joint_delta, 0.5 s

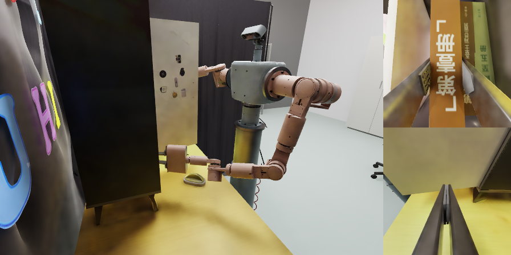R joints -20 44 -15 -45 -6 -82 59, 431 -366 246, 0 94 -34, 100 0 0, 0. L joints -101 -92 142 -67 115 25 -35, 607 21 236, 87 -49 -1, -2 0 -100, 37. Camera 718 923 724, -32 -88 -34, -94 34 0

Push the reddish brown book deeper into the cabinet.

L478501516545530522444530
